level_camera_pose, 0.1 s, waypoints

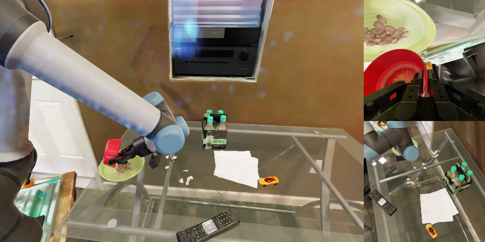R -257 455 495, -89 45 -9, -2 -22 -97, 7. Camera 549, 0 50 86, 100 1 0
R436614374411545491498478403007

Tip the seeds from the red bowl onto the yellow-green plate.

R438614374406534491501476403000
